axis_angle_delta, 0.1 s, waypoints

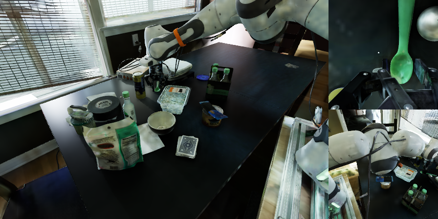R 754 -136 11, 0 0 -100, -80 -60 0, 45. Camera 192 502 480, 51 -63 -59, -79 -61 -4

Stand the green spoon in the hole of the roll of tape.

position: -0.1 0.1 0.1; rotation: 0.78 -0.52 -0.35 0.4; gripper: 0.5
